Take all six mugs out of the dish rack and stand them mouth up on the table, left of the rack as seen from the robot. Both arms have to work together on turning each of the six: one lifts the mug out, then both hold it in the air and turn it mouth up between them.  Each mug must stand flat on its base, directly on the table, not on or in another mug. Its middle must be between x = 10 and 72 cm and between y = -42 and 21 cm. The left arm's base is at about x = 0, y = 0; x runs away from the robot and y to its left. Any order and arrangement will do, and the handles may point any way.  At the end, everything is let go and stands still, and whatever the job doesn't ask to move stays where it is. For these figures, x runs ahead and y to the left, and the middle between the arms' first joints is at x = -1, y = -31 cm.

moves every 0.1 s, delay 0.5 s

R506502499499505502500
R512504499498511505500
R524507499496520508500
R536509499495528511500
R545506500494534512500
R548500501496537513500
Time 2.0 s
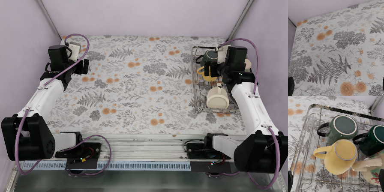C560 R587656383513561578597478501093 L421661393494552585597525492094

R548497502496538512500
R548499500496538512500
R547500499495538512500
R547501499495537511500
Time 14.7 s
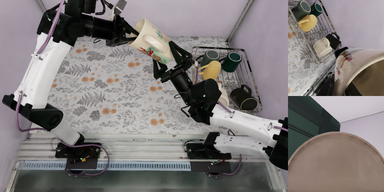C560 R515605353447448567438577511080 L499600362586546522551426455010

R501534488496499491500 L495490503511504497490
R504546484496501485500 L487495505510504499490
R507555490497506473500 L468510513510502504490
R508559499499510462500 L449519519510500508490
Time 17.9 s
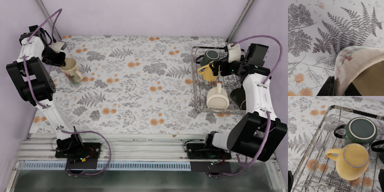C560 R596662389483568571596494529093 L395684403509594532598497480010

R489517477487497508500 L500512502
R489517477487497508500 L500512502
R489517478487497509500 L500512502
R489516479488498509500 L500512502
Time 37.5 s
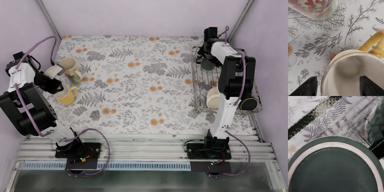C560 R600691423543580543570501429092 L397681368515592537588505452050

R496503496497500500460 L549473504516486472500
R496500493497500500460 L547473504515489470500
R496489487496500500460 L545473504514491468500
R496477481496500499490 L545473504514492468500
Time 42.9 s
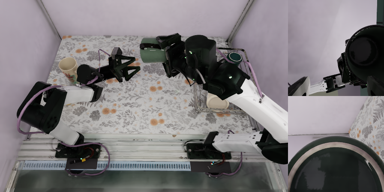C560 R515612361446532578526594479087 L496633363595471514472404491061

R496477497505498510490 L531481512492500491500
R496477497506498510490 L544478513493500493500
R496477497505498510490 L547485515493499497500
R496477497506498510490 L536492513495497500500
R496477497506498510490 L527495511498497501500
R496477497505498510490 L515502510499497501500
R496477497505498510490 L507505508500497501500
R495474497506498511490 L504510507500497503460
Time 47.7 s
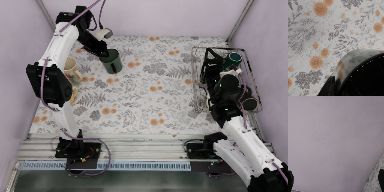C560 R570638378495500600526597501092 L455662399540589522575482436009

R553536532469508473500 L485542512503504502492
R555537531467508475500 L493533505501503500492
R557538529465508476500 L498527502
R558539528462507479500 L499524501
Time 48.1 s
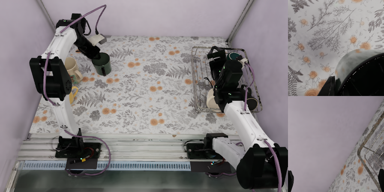C560 R586647389514522596551582474092 L441678409528593525572497431009

R560540526460507482500 L499524499500502497492
R560539527460506486500 L499524498499501497492
R559538526461506488500 L500524497499501497492
R547536523468505492500 L500523495498501497492
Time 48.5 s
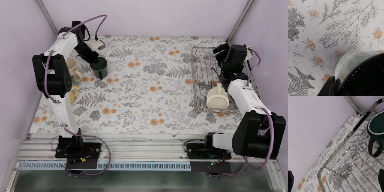C560 R603657401531544584563557447092 L437688412525593526571501429009

R535535518475504495500 L500522493498501497492
R518532507483502498500 L500517494498501497492
R508527502489500500500 L500513495498501497492
R503518498493500501500 L500511495498501497492
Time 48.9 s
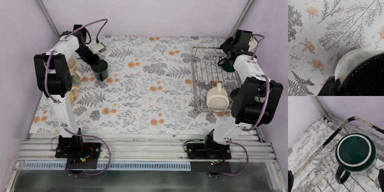C560 R623665414546563563564526427092 L437693412525593526570501429009

R503510498496500500500 L500511495498501497492
R503507499497500500500 L500511495498501497492
R503506498 L500511495498501497492
R503506499 L500511495498501497492
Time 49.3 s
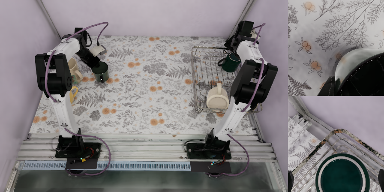C560 R631674420550571549562510422092 L437696412525593526571501429009

R503507498 L501511495498501497492
R503506498 L501510495498501498492
R503506498 L502509494497501499492
R503506498 L502509494497501499492
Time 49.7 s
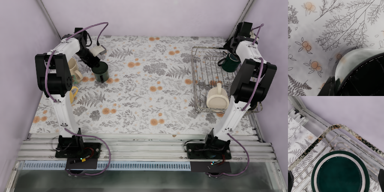C560 R631675420550572548562509422092 L437696412525593526571501429009

R503506498 L502509495497501499492
R503506499 L502509494497501499492
R503506499 L502509494497501499492
R502506499 L502509494497501499492
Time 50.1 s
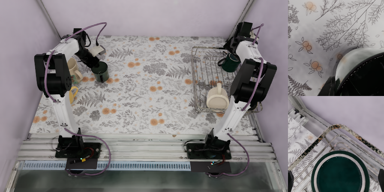C560 R631675420550572548562509422092 L437696412527593526571500429008

R501503499 L502509494497501499492
R500502499 L502509495497501499492
R500502500 L502509495497501499492
R501502499 L502509494497501499492
R501502499 L502509494497501499492
R500502500 L502509495497501499492
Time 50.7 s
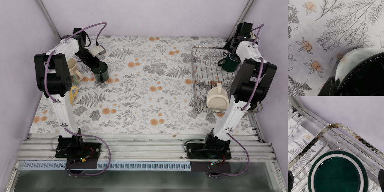C560 R631676420550573547562508422092 L437696412527593526571500429008

R500502500 L502509494497501499492
R500502500 L502509494497501499492
R501502499 L502509495497501499492
R500502499 L502509495497501499492
R500502500 L502509494497501499492
L502509494497501499492
R498505501 L502509494497501499538
R496507502498499501500 L502509494497501499538
R496514503497499501500 L502509493497501500532
R497520502495499502500 L502505494497501500500
R498527501494500502500 L502496493497501499500
R498531501493500502500 L502489492496501499500
R498531500493500502500 L503473492496500499500
R497530500493500502500 L503456494497500498500
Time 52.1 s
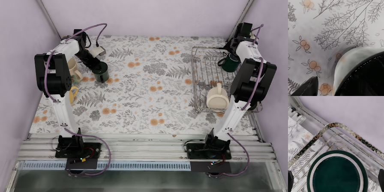C560 R631678419550573546562507422092 L437699411527593525571499429045

R497525499495500502500 L506441504503496495500
R498520499496500501500 L510435508507493492500
R497514499497500501500 L516440503510487486517
R497512499 L521440499514482482517
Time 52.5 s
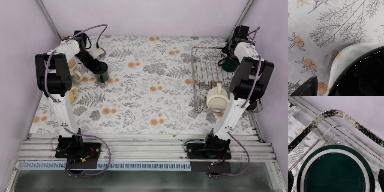C560 R631686420548577541562503422092 L437699408527594521570496429045

R498509500 L526442494516478478511
R498507500 L528447490516477476500
R498506499498500501460 L529452491515477474500
R497505499498499501460 L532456491514479472500
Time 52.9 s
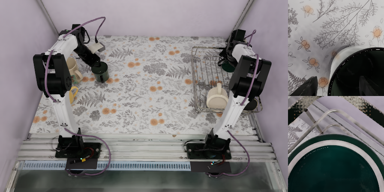C560 R631693419547580537562500421092 L438689411530592524572494431050

R497501496498499501460 L535456490512483470500
R497497493497500501460 L535454490511485468500
R496486487497500501460 L533451491511487467500
R495474482496499501490 L532451489510488466500
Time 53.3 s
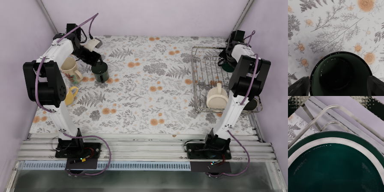C560 R631694419547580537562500421087 L443678405539582541584487447061

R495457476497499501490 L533452487509490465500
R494441472 L533451486508492465500
R492426474502499501490 L534450485506495465500
R493413481508500501490 L533450484505498464500
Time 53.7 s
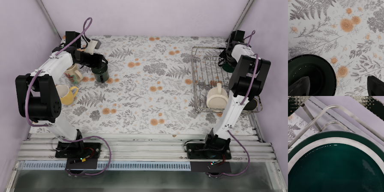C560 R631694419547580536562499421087 L451672399550568553586469459061

R483409484514499504490 L532449483504500464500
R471414483517498509490 L531450481503502464500
R450424477519496516490 L531449479502504464500
R435432474520496521490 L531449478502506464500
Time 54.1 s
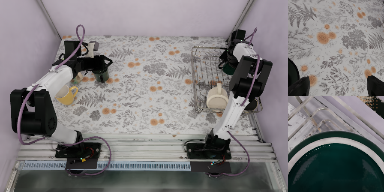C560 R629689411545585528562493422087 L459666393562550561577446466061

R422438472521494525490 L531450476500509466500
R411445469520493527490 L530450475499511467500
R410451469519492529490 L529448474499513468500
R412453468519493529490 L528449472499514468500
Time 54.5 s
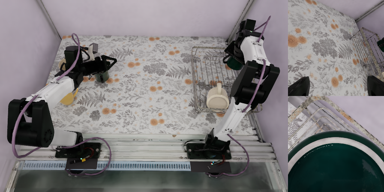C560 R625669406541584536563502422087 L467658388573530561557425468061

R414453469519493529490 L528452471497516470500
R415452469519494529490 L528456470495518471500
R416450470520494530490 L527460471493520474500
R418450471520494530490 L526461470492522476500
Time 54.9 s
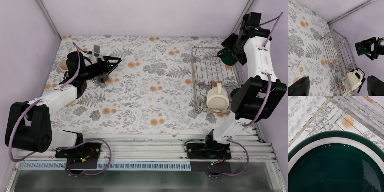C560 R604652398522583551564527429087 L476651381583510554531410469061

R419450471520494530490 L525461471492523478500
R420447474521495530490 L525462471492523479500
R421443477523495531490 L524468477493519483500
R423439478524496532490 L522471483495515486500
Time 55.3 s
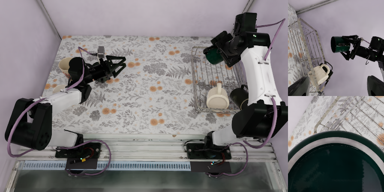C560 R581640388500577564560551439087 L484643374591490540502404473061

R426437479525497532490 L513472490499509490500
R427434478525498533490 L506473496502504492500
R429435477524497533490 L502475499503501494500
R432436476523496533490 L501478500503500495500
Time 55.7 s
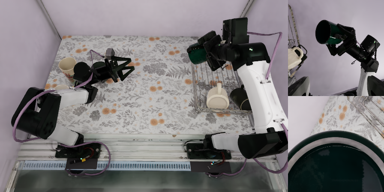C560 R556630378478566572551571451087 L493639366595479522481403488061

R443447478518495528490 L502479501503500495500
R452456479514494523490 L502479501503500495500
R472463488511497518490 L502480501503500495500
R485470496509500515490 L502481502503500496500
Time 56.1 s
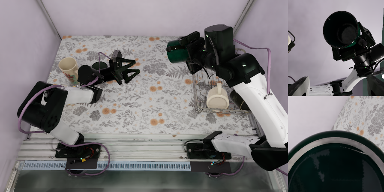C560 R532619368458548577538586467087 L496638363595475516475403493061

R494476501507502512490 L502481502503500496500
R495479502506501511490 L502482502503500496500
R494480500505500510490 L502482502503499496500
R493480499505499510490 L502482503503499496500
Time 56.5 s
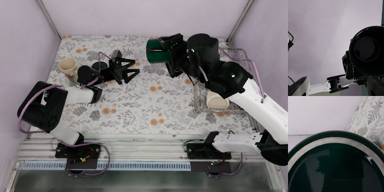C560 R515612360445533577527594479087 L495637363595474515475403493061

R493480499505499510490 L502482503503499496500
R493480499505499510490 L502482503503499496500
R493480499505499510490 L502482503503499496500
R493480498505499510490 L502482503503499496500
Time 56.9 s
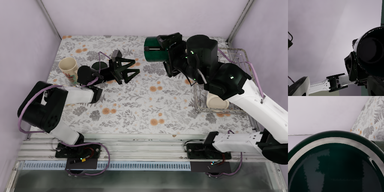C560 R515611361447531579525595480087 L496637363595474515474404493061

R493480498505498510490 L502482503503499496500
R493480498505498510490 L502484503502499497500
R493480498505498510490 L501489502501499497500
R493480498505498510490 L499494502
R493480498505498510490 L499497502
R493481498505498509490 L499497502
R494483498505498508490 L499497503
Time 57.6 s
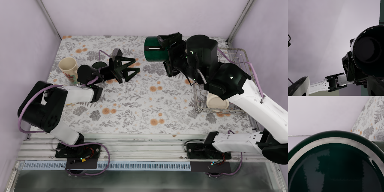C560 R516611361447531579525595480087 L496634363595472513473404491061

R496485498504499507490 L499498503
R498487498503499506490 L499498503
R498488498503499505490 L499498503
R499488498503499504490 L499498503
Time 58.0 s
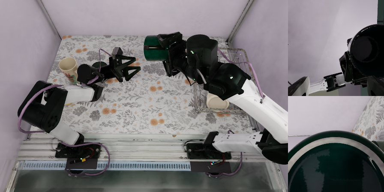C560 R515610361446529579522596481087 L496633363595471513472404491061

R499488498503499504490 L499498503
R499488498503499504490 L499498503
R499488498503499504490 L499499502
R499488498503499504490
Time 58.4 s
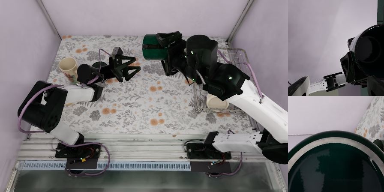C560 R514609361445527579521596481087 L496633363595471513472404491061

R499488498503499504490
R499489498503499504490
R500490499503499504490
R501492499502500503490
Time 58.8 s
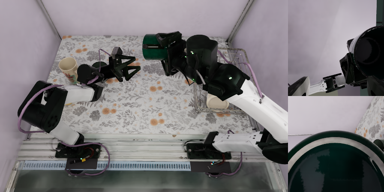C560 R514609361445527579521596481087 L496633364594470514471405491061

R501495498
R502497498
R502497498
R503497499
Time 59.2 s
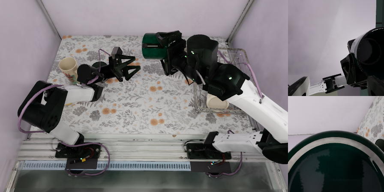C560 R513607361444525579519597483087 L496633364594470514471405491061

R503498499
R503498499 L502494501501500501500
R503497499 L503489502
R503498499 L504483504502499501500
